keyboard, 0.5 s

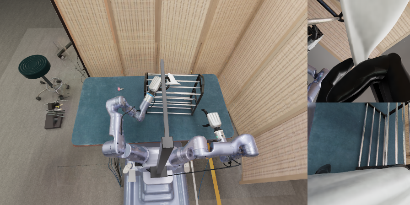R 380 1073 478, -57 72 40, -10 -54 84, 105, tips -16 70 138, -19 160 139, -24 80 84, -36 82 69, -52 83 59. L 118 871 644, 100 1 -3, 3 -70 71, 19, tips 16 97 107, 38 114 136, 33 81 83, 46 84 68, 62 83 58. Camera 1306, 1 87 49, 100 -1 0

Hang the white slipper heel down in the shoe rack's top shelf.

R> x1 L> d2 f14 w4 i1 x19
